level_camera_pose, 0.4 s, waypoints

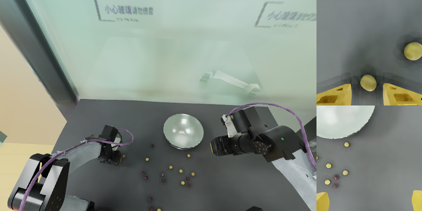R 262 569 296, -9 90 43, 98 1 18, 71. L -210 806 335, 4 98 18, 98 0 -20, 25. Camera 826, 1 76 65, 100 -2 0
R566642324491590543598501518071 L447702334504598518598500480025

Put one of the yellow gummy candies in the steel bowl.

R537659320478588542590502544057 L448704334505598519598499480024
